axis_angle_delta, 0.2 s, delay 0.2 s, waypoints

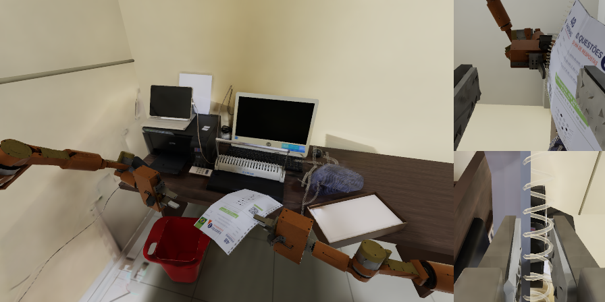R 552 -95 150, 54 84 -5, 4 4 100, 9. L 596 178 182, -49 -87 4, -3 -3 -100, 39. Base. Camera 162 0 684, 82 1 -57, 2 -100 1

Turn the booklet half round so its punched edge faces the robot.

right position: 4.0 1.1 -2.0; rotation: -0.04 -0.01 -1.00 19.7; gripper: 0.0
left position: 0.0 -0.2 0.2; rotation: -0.20 0.27 -0.94 0.5; gripper: 3.9
base: 0.0 0.0 0.0
